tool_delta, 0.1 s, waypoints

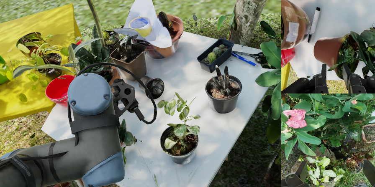R 479 293 228, 19 89 43, 94 -3 -35, 88. L -254 577 472, -28 84 46, 43 54 -72, 28. Camera 713, -17 71 69, 97 24 0

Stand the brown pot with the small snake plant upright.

L500501514500500500500
